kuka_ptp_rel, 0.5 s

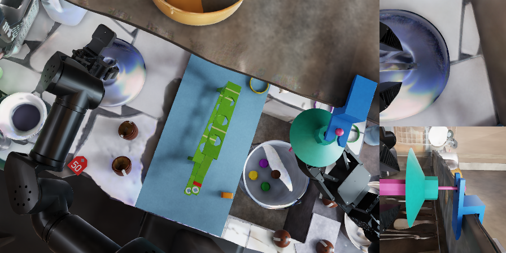R joints -34 -42 18 -144 -76 31 -3, 381 25 736, 42 88 24, 90 -43 0, 47. L joints -29 65 -18 -85 29 67 -40, 491 535 287, 39 -12 -91, -30 -96 0, 46. Camera 217 299 1380, 16 -7 -98, 33 -94 12

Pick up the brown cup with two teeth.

R: PTP_REL {A1 3.87, A2 -2.90, A3 -3.35, A4 -1.65, A5 -0.86, A6 -1.64, A7 1.80}
R: GRIP(46.9)
L: GRIP(46.5)
